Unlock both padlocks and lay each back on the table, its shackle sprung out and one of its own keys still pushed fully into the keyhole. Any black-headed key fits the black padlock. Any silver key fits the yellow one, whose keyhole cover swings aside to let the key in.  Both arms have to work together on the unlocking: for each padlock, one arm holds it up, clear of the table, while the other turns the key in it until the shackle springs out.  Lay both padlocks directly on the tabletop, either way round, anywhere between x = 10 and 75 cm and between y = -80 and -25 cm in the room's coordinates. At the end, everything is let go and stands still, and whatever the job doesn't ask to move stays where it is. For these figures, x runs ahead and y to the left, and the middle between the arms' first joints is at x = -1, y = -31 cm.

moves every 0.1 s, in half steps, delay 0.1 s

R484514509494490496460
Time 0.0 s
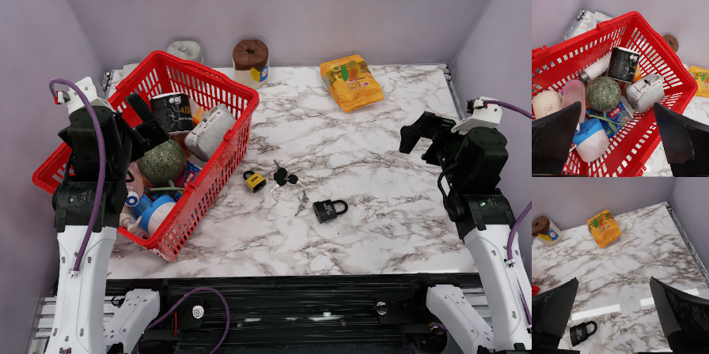C561 R589669372505525597597520490104 L434653363483538591590469530104

R467530517488482489460
R439556529479464483460
R412572534473450475468
R398580531471440471472
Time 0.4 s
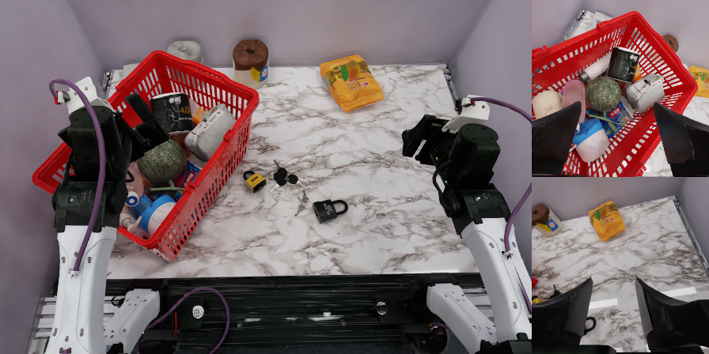C561 R583676375495534594599515500049 L434653363483538591590469530104

R393578527475436471485
R391564519481434473500
R391556515485432475500
R389556509487430475500
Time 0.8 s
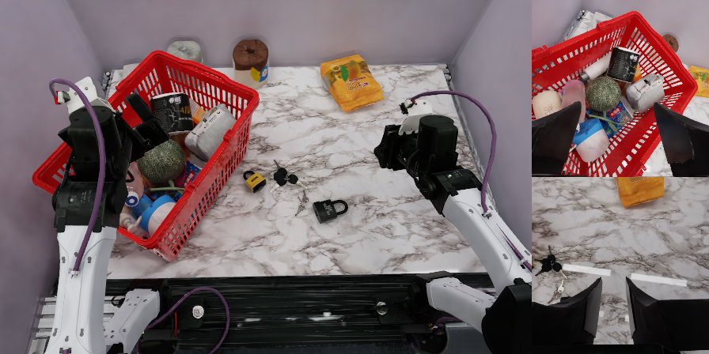C561 R567694377473554580596505529034 L434653363483538591590469530104

R390558503489430477500
R388562493491430480500
R388564489491430484500
R389564483493428486500
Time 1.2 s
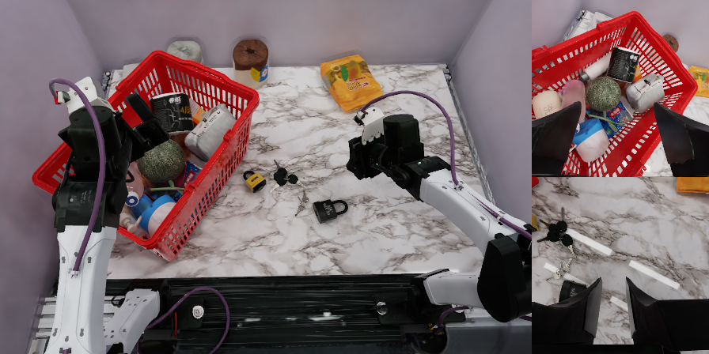C561 R554707375458565563583500555034 L434653363483538591590469530104

R389564481492428490500
R395558485496436494500
R398552491498444496500
R416530508504462502500
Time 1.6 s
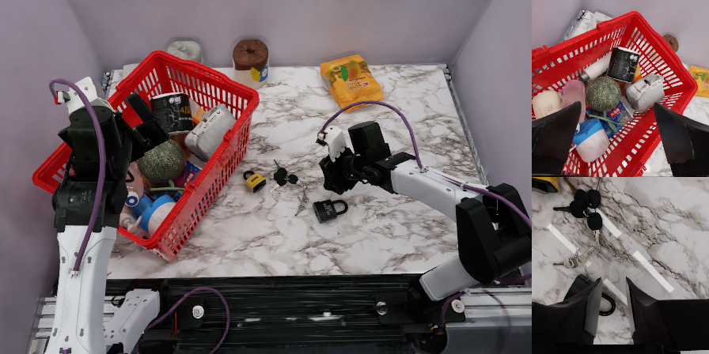C561 R538724369446576537559502581034 L434653363483538591590469530104

R429510523508476504500
R453490528512488509500
R467478529512492509500
R475476523512494509500
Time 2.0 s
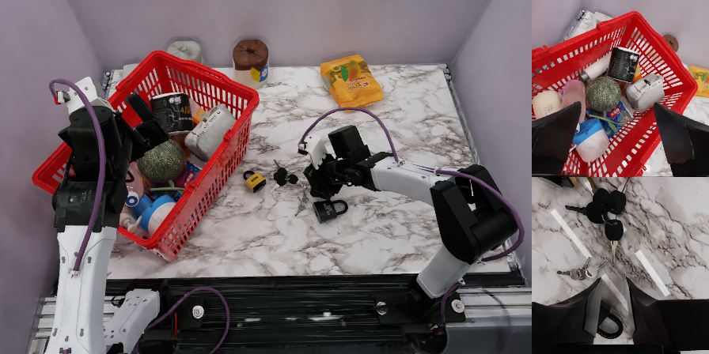C561 R532728369444576532552502585034 L434653363483538591590469530104

R479478519508494506500
R481478517508494506500
R481480515508494506500
R483484511506496506500
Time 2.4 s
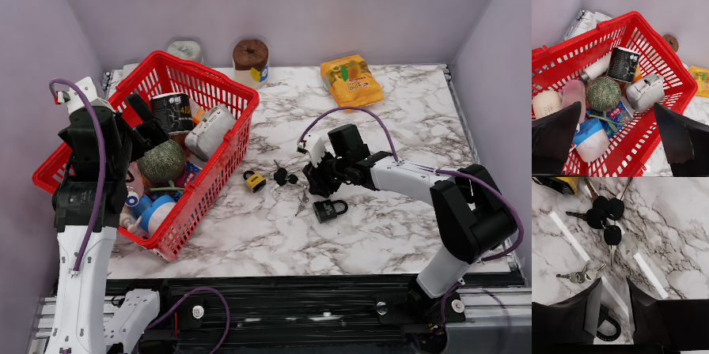C561 R531726371443575534552501586034 L434653363483538591590469530104

R488490505504496504500
R492496502
R496498500
hold
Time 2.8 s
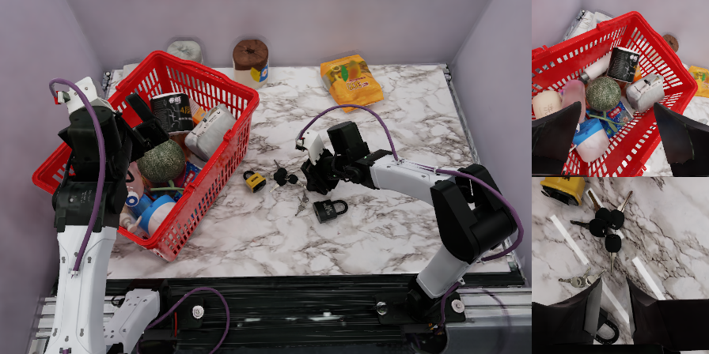C561 R530725372441573534550500586034 L434653363483538591590469530104

hold
hold
R496502502498502500490
R490504506498502500490
R486504507498504500492
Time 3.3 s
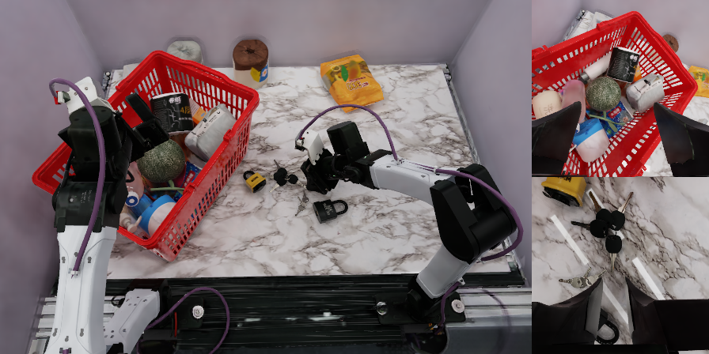C561 R529725372441573534550500587025 L434653363483538591590469530104

R484504507
R486504509500508500500
R487502511500510500500
R489504514500510498500
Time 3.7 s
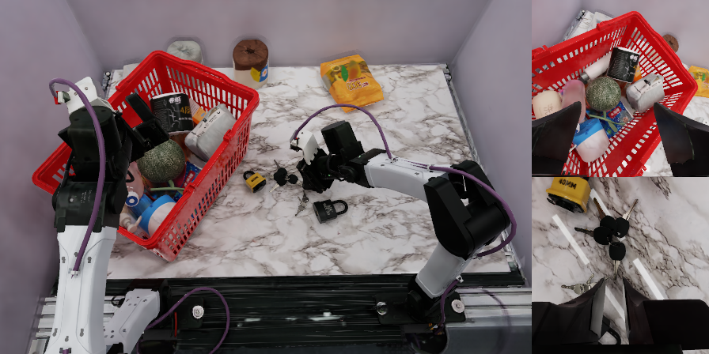C561 R526726372440573533549501587025 L434653363483538591590469530104

R489504516500512498500
R489502516500512498500
R495508512500512498500
R502514510500510498500
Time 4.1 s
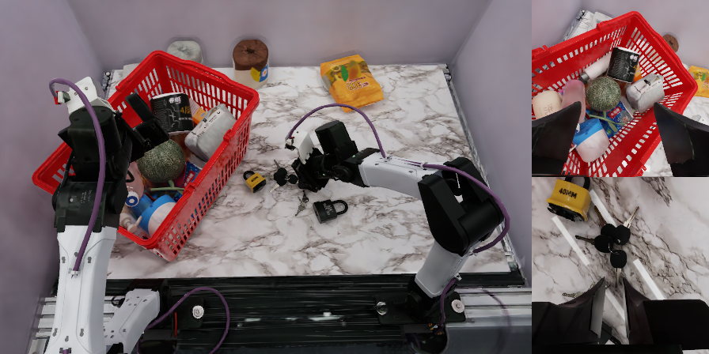C561 R523727373440573533550501587025 L434653363483538591590469530104

R508516510500510498500
R508520508500508498500
R510522504500508498500
R512522503498508498500
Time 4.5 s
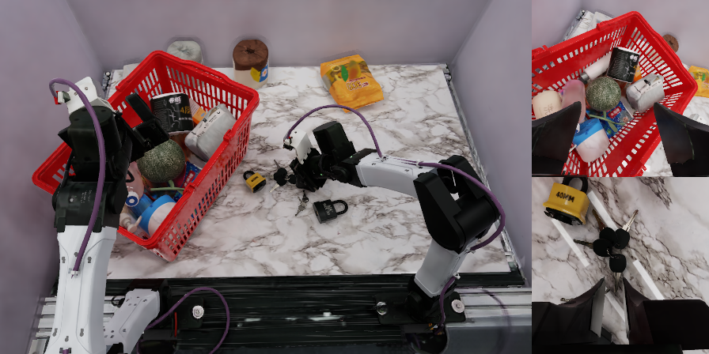C561 R522728375440572534550500587025 L434653363483538591590469530104

R512526501498508498500
R514532497496508496500
R516536495496508496500
R518540491494508496500
